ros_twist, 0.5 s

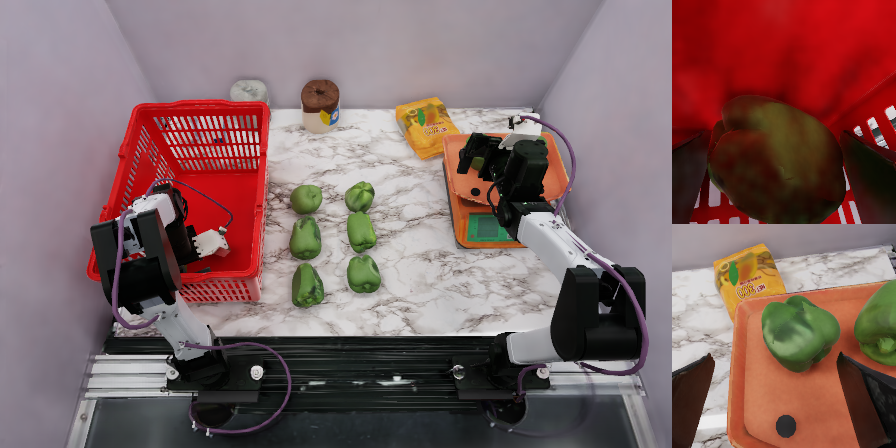R 445 -301 210, 97 -2 -26, -5 -99 -9, 103. L 218 439 28, -18 8 -98, -88 -46 12, 103. Camera -159 45 959, 49 0 -87, 0 -100 0

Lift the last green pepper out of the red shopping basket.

right_twist: {linear: {x: -0.015, y: 0.016, z: 0.001}, angular: {x: 0.05, y: 0.04, z: 0.10}}
right_gripper: {position: 0.104}
left_twist: {linear: {x: -0.005, y: 0.000, z: 0.002}, angular: {x: 0.00, y: 0.02, z: 0.00}}
left_gripper: {position: 0.062}
